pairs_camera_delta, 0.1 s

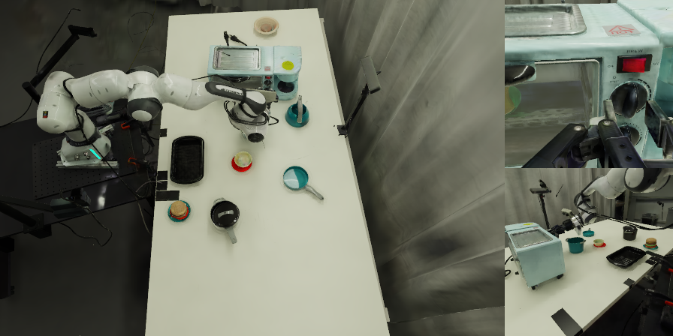R 65 -387 1597, 14 -77 62, 99 13 -7, 32. Camera 1403, -1 -45 -89

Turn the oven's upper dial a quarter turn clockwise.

position x=+8 y=-7 z=+8 rotation rx=-0.1 ry=+0.7 rz=+1.0 grip=-1
